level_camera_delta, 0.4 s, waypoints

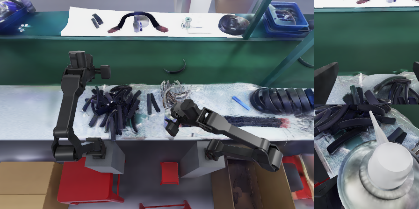R 78 789 341, -61 67 41, 56 0 83, 62. L -298 684 547, 0 63 78, 100 1 0, 86. Camera 963, 1 89 45, 100 -2 0

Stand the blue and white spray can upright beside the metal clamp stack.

R477531493500492500488
